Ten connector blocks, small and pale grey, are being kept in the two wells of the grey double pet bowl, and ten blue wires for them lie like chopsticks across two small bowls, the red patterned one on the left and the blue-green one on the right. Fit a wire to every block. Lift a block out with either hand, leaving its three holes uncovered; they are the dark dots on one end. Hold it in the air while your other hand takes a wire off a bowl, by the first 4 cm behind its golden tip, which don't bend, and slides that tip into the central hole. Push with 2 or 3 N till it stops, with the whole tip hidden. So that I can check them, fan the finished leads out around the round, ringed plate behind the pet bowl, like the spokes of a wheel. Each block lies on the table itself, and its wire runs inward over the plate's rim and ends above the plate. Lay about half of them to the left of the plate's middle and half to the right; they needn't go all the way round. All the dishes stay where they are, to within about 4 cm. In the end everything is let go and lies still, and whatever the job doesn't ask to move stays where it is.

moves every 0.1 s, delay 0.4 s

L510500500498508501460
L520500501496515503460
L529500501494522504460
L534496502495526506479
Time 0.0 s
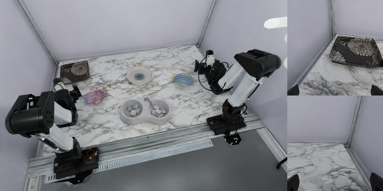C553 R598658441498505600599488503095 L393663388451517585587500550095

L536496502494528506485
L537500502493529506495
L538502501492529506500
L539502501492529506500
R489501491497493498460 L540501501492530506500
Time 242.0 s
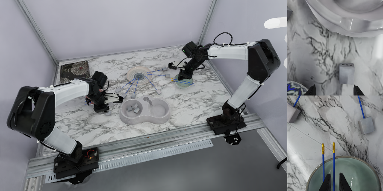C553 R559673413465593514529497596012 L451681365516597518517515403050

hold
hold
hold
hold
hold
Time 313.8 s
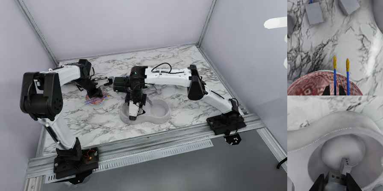C553 R492673364493600504401492514029 L441678384532593517543501410013

R499509500
R500509500
R500507500
R500506500
R501505500
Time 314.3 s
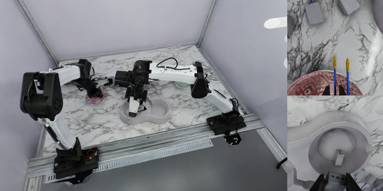C553 R492668364488599504402487514029 L441678384532593517543501410013

R500504500
R501504500
R500502500
R500502500
hold
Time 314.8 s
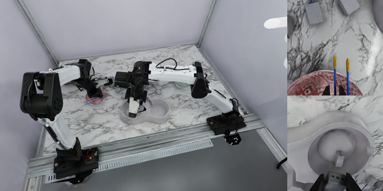C553 R491669364488599504402488514029 L441678384532593517543501410013

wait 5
R512503508500503499490
R525504515500506499490
R531503516500507498490
R532488522500509503490
R526476525501510508490
R533479525502510507490
R525483519501508505490
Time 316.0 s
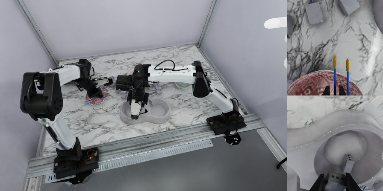C553 R499676365498600503401497516029 L441678384532593517543501410013

R527488519502508504490
R529491519501508503490
R540494522501509502490
R532490519501508502490
R530488520502508504490
